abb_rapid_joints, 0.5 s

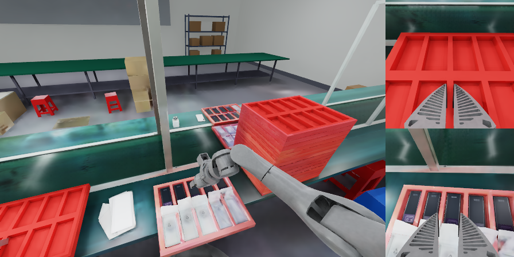R joints -44 -24 -43 -93 76 -61 -41, 398 -9 115, 38 26 -89, 37 -92 -11, 47. L joints 102 44 -40 -68 -28 34 -32, 153 754 94, 54 18 -82, 31 -95 0, 14. Base. Camera -109 25 806, 83 -2 -56, -1 -100 1
T_ROB_R: MoveAbsJ [-44.2,-23.9,-42.6,-92.5,76.3,-61.3,-41.0], vmax, fine, tool0;
T_ROB_R: g_MoveTo 47.3;
T_ROB_L: MoveAbsJ [101.7,43.6,-39.7,-68.3,-28.0,34.1,-32.1], vmax, fine, tool0;
T_ROB_L: g_MoveTo 13.8;
Set_base [0.0,0.0,0.0];

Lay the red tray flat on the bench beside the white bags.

T_ROB_R: g_MoveTo 48.4;
T_ROB_L: MoveAbsJ [101.4,43.6,-39.6,-67.9,-27.9,34.0,-32.1], vmax, fine, tool0;
T_ROB_L: g_MoveTo 0.0;
Set_base [2.6,5.1,-0.1];
